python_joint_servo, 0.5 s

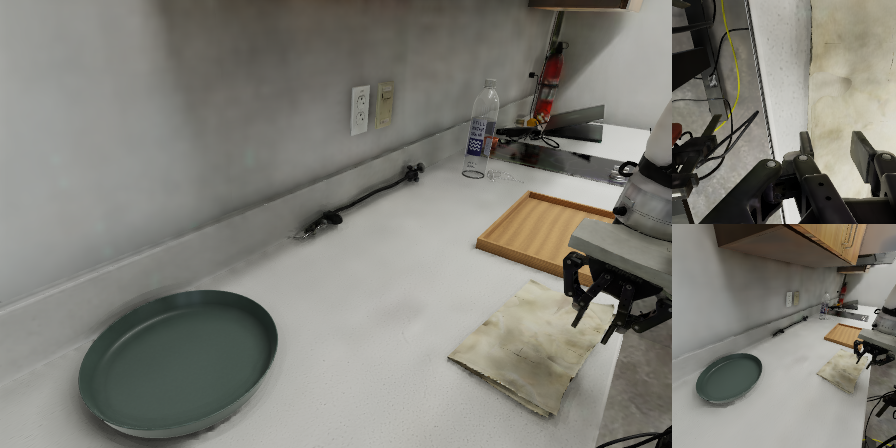R joints -16 -7 13 -165 3 164 90, 378 -30 63, 10 -1 -99, 99 -10 10, 34. Camera 383 552 440, 55 -70 -45, -78 -63 3
arm.servo_j([-0.287, -0.117, 0.224, -2.879, 0.052, 2.865, 1.566])
arm.gripper.move(0.034)

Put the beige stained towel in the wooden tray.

arm.servo_j([-0.307, -0.090, 0.243, -2.842, 0.043, 2.847, 1.569])
